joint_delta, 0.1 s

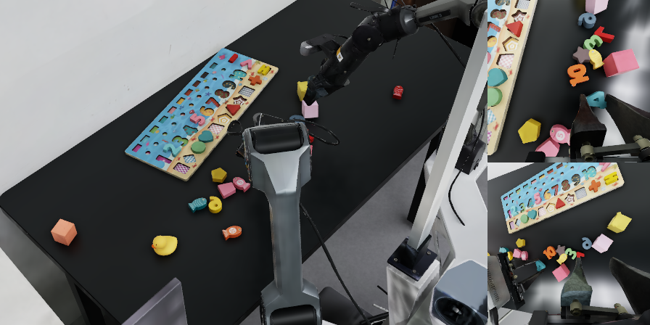R joints 13 83 -43 6 28 17, 312 -215 111, 39 15 -91, -12 -97 -22, 50. L joints -41 115 -61 -55 17 79, 294 -36 30, 17 -49 -86, -95 -31 -1, 36. Camera -267 723 1117, 43 -50 -75, -77 -64 -1

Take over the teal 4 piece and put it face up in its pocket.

R472517464651567582501 L508463476583553380464
